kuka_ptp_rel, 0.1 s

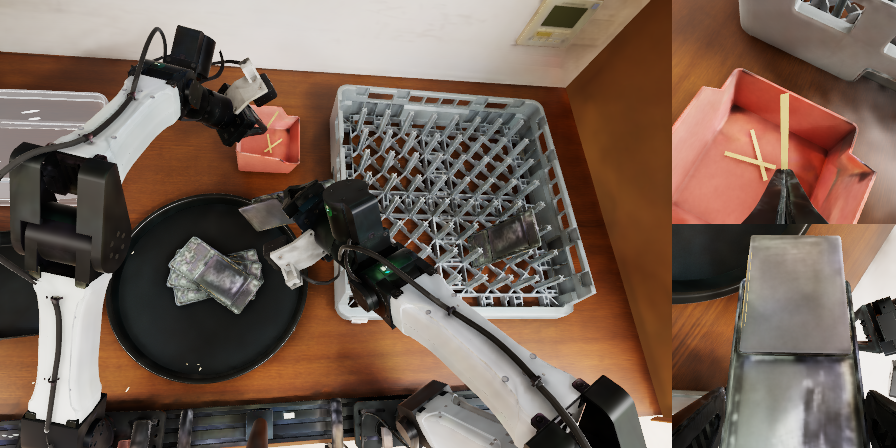R joints 29 76 41 -4 -1 -108, 333 -56 157, 67 41 -62, 36 54 76, 73. L joints -12 139 118 -41 37 39, 529 21 99, 22 -68 -70, -90 -42 13, 1. Camera 48 -12 760, 39 -15 -91, -3 -99 15

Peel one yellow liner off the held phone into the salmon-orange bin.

R: GRIP(53.6)
L: PTP_REL {A1 0.06, A2 0.47, A3 0.41, A4 0.18, A5 0.25, A6 -0.50}
L: GRIP(0.0)
